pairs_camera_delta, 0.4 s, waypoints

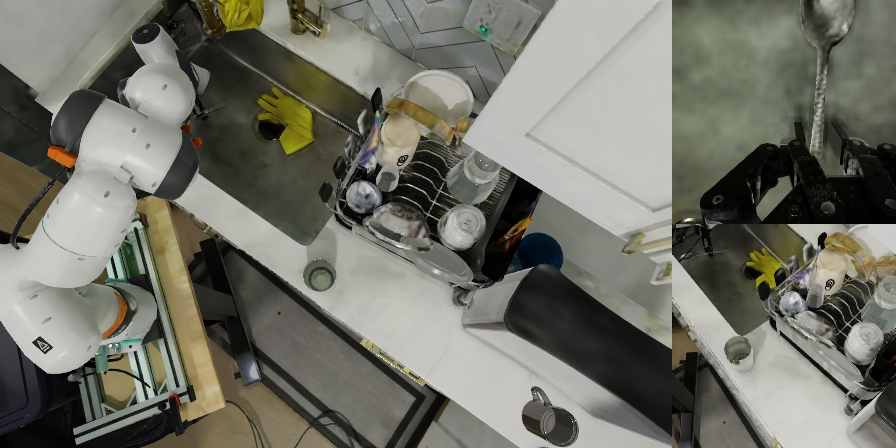R -408 -342 1271, 6 27 96, -48 -83 27, 29. Camera 1171, 0 -23 -97

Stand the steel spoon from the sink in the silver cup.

position x=+1 y=+1 z=+1 grip=-2
